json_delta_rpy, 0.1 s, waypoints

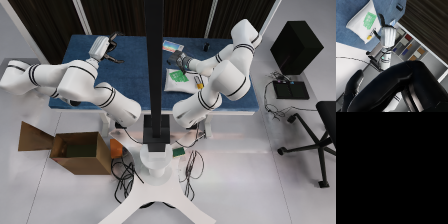R 426 -103 86, 1 -3 -100, 68 73 -2, 97, tips -23 72 138, -29 156 142, -33 83 89, -45 83 72, -61 80 64. L 327 170 309, 27 -90 -33, 67 -7 74, 103, tips 5 68 142, 14 159 143, 23 84 90, 37 81 76, 53 79 68. Camera -391 -16 955, 51 -3 -86, 1 -100 4

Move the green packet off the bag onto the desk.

{"right": {"position": {"x": -3.1, "y": -7.3, "z": -3.4}, "rotation": {"roll": -2.7, "pitch": -2.8, "yaw": 12.9}, "grip": 0.99, "thumb": {"thumb_x": 0.2, "thumb_y": 1.0, "thumb_z": -0.5}, "index": {"index_x": 0.0, "index_y": -0.1, "index_z": 0.0}}}
